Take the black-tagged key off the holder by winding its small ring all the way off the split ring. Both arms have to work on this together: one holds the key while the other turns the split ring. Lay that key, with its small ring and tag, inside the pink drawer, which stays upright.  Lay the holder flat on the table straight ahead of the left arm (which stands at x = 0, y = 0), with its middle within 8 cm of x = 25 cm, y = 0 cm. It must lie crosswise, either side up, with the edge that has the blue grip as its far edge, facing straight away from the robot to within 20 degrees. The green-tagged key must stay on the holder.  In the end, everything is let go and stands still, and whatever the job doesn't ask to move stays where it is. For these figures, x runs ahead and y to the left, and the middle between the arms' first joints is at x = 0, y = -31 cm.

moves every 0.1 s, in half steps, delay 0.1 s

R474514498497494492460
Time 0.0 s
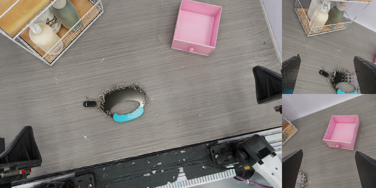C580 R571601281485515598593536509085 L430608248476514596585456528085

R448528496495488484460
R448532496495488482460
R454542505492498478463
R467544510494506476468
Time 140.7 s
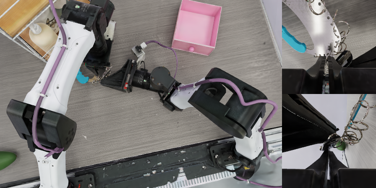C580 R468659285403503525502600497010 L468661297498600495598501483003

R504504524500508498500 L484498467484508507499
R514504553500518498500 L471498456479508512499
R512504555500520498500 L464498450475508514499
R507504542500516498500 L466498450475508514499
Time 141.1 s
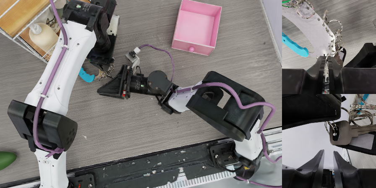C580 R467659281402503518502600497017 L472661300502600501598498482003

R499506520500510498500 L467498454477506514499
R498508506 L471494458481504511499
R500508502498502498500 L475490466485502509499
R502506498496500498500 L484490471488500507499
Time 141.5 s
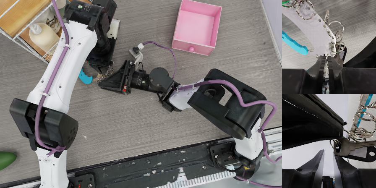C580 R467659285403502524502600497017 L470662297500600495598499478003

R504504496496500500500 L484492477490484505499
R504502496494500502500 L485494485494468502499
R506500494494500502500 L483496489498454500499
R506498494492502503500 L481496491500444500499
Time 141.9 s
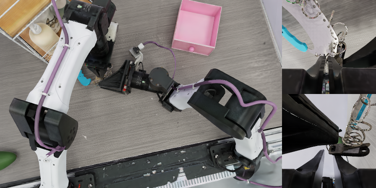C580 R467659286403503525502600496017 L468662295497600491598501483003

R505500492494506502500 L481494491500440500499
R505500492494512502500 L490484497506438498499
R507500491496516502500 L494476502512438497499
R507498489498516502500 L496474500512438495499
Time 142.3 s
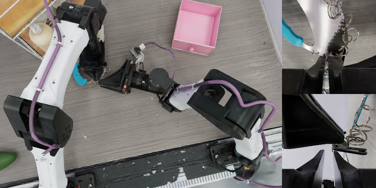C580 R467660287404504529502600494017 L464664293497599485600505507003

R507492489498516504500 L496474502514436495499
R508486493500518506500 L498478502512436495499
R508484493500518506500 L500480500512436493499
R508480493500518506500 L502480500512436493499
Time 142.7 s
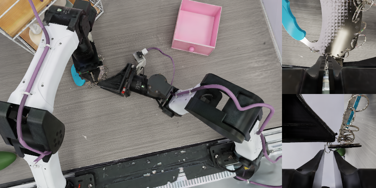C580 R467662286407505537503600493017 L462664291498599486594507533003

R508480493500518506500 L504480500512436493499
R510478493501520508500 L504478502514436493499
R510480493501520508500 L504478502514436493499
R510482493500520506500 L504480500512436493499
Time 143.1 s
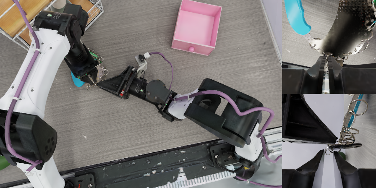C580 R467661286411505545503600494017 L460664290500599486582508557003

R510482493500520506500 L504480500512436493499
R510480495500520506500 L506482500512436493499
R510482495500520506500 L506484500512436493499
R510484495500520506500 L508482499512436493499
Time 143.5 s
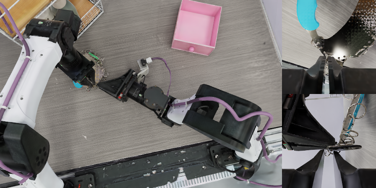C580 R467661286415505553502600494017 L459663288502599488564508577003

R512484495501514508500 L510482499512436493499
R512484495501508508500 L512484497512438493499
R512484495501504508500 L514484497512436493499
R510484495500502506500 L514484497509436491499
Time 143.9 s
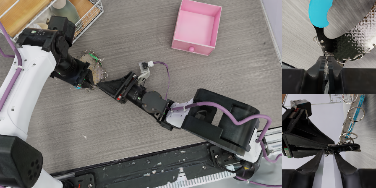C580 R467661286419505559502600494017 L458663286503600491541507591003

R510484493500500506500 L514486495507436491499
R505486492 L514486493507436491499
R503488492 L514488495510436493499
R500492494 L512486497510436493499
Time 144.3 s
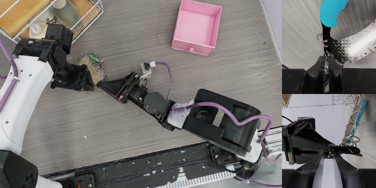C580 R468660286420503560500600495017 L458663284505600493516507599003

R500500494 L514486499512436493499
R500502496 L514486499510436493499
R500504498 L514488501510452493499
R498504498 L513488507510468493499
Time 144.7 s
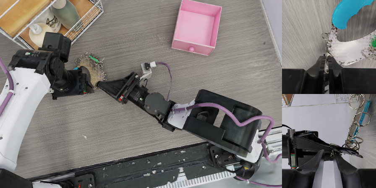C580 R468659286420502560499600495017 L458662282505600495489505599003

L515492509508482493499
L515494507508488493499
L514494505508492493499
L514494505508494493499
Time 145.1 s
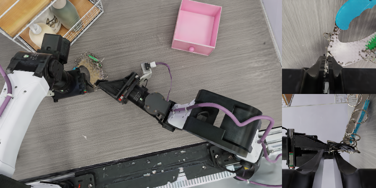C580 R468659285420502560499600495017 L458662282506600497480504598003

L512494503506496494499
L510492503506498496499
L506494502
hold
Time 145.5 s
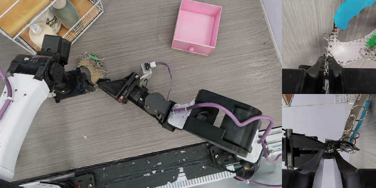C580 R468659285420502560499600495017 L459661283508600500477502597003

hold
hold
hold
hold
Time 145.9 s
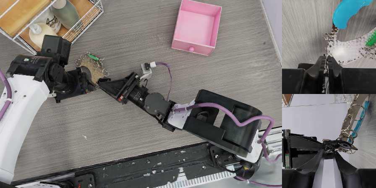C580 R468659285420502560499600495017 L460661283508600501477501597003

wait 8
R498498502502500500500
R498496502504500498500
R498496504506500496500
R498496504510500493500
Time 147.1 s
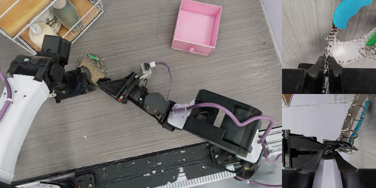C580 R468659286420503559499600495017 L460661283508600501477501597003

R500496504510500493483
R500494504508500495483
R502496504506502498490
R502498504
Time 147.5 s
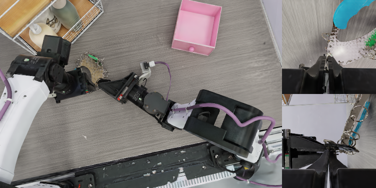C580 R467659286419503559501600497003 L460661283508600500477501597003

R502500504
R502500504
R502500504
hold
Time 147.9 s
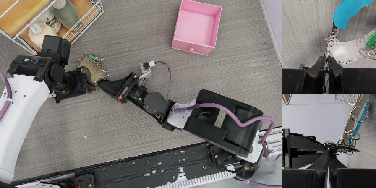C580 R467659286419502559501600498003 L460661283508600500477501597003

hold
hold
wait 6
R500500500500496500498 L498500504500512500499
R500500500500492500498 L497500508500522500499
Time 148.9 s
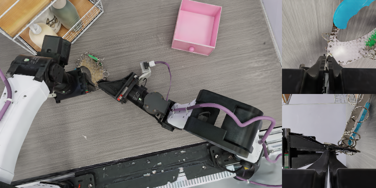C580 R467659286419502559502600499003 L460661283508600500478501597003

R500500500498488500498 L497500512500532500499
R500500500500486500498 L497500518498538500499
R500500500500484500498 L497500520500542500499
R498500496500482500498 L497498518498542498499
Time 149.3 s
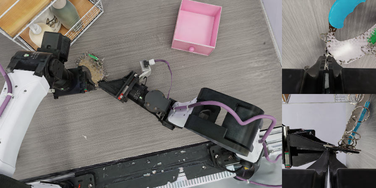C580 R468659286418502557502600499003 L460661284508600499491501600003

R495498492500480500498 L499498516500542498499
R493498490498478500498 L499498516500542498499
R493498490498478500498 L499498518500542498499
R493498488500478500498 L499498520500542498499
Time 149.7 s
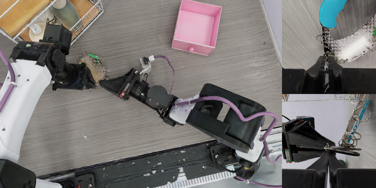C580 R468659287415502552502600499003 L460661286507600497511502599003

R493498486500482500498 L499498516500532498499
R491500487500484500498 L499498512502520498499
R491498487500488500498 L499498508502510498499
R491498489500490500498 L501498510
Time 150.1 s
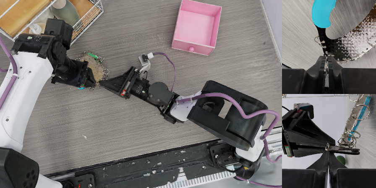C580 R469659287412503548502600499003 L460661287507600495526503597003

R493498490500492500498 L501498512
R493498492500494500498 L501498514
R495498492 L501498514
R498500494 L503498514
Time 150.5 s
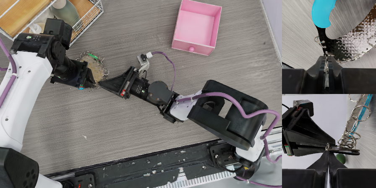C580 R468659287411503546502600499003 L460661287507600494528504596003

R498500496 L503500512
R498500494 L503500512
R498500494 L503500510
R498500496 L503498508
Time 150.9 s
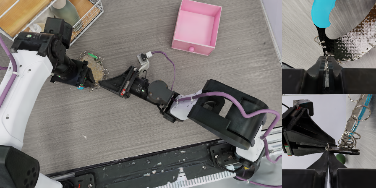C580 R468659287411503546503600498002 L460661287507600494528504596003

R498500496 L503498508
R498500496 L503498508
R498500496 L503498508
R500500496 L503498508
R500500496 L503498508
R500500496 L502500506
R500500496 L502498506
R500500496 L502498506
R500500496 L502498506
L502500506
L502500506
L502498506
L502500506
R500500496500494502498 L505500510502510500499
R500500496500492502498 L505500514502522500499
R500500496500490502498 L505500516502532500499
R495502490498484500498 L501502512500540502499
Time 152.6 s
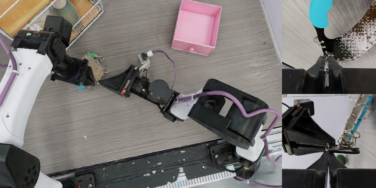C580 R469658288412502547502600499002 L460660289508600495531503595003

R493504484498480500498 L500504506500544504499
R491504481498478500498 L500504504498546504499
R490508477498476498498 L500506502498548506499
R490510475498476498498 L502508500498550506499
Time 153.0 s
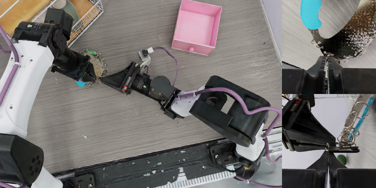C580 R469657290411501545501600499002 L461660291510599494545501589003

R490510473498476498498 L504510500498550506499
R490510475498476498498 L506510498499550508499
R490510475498476498498 L508508499499552508499
R490510475498474498498 L508510499499552508499
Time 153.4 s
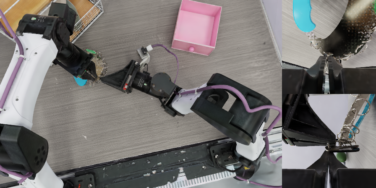C580 R470657290409502541502600499003 L462660293509599493562500579003

R488510473498474500498 L510508497499552508499
R488510471498474500498 L510510497499550508499
R488510471498474500498 L512510497499550508499
R488510471498474500498 L516510497498550506499
